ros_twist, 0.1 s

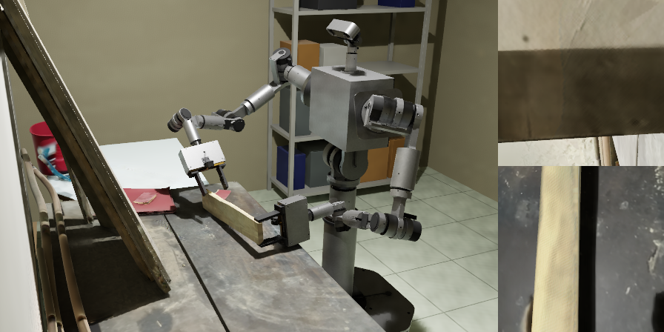R 454 10 120, -17 65 -74, 98 17 -8, 72. L 392 296 79, 98 17 -7, -8 8 -99, 72. Camera 934 1677 834, -32 -88 -34, -94 34 0

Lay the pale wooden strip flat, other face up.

right_twist: {linear: {x: 0.000, y: 0.000, z: 0.000}, angular: {x: 0.00, y: 0.00, z: 0.00}}
right_gripper: {position: 0.072}
left_twist: {linear: {x: 0.000, y: 0.000, z: 0.000}, angular: {x: 0.00, y: 0.00, z: 0.00}}
left_gripper: {position: 0.031}
